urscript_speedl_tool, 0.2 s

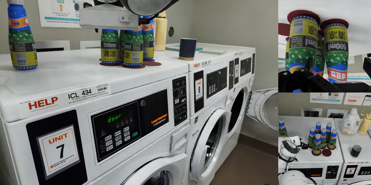R -88 17 637, -5 59 80, -100 0 -6, 85. Camera 145, 2 33 94, 100 -5 0

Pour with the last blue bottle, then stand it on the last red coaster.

speedl(in_tool([0.022, 0.132, -0.035, -0.20, 0.00, -0.13]), a=5)
rq_move(0)
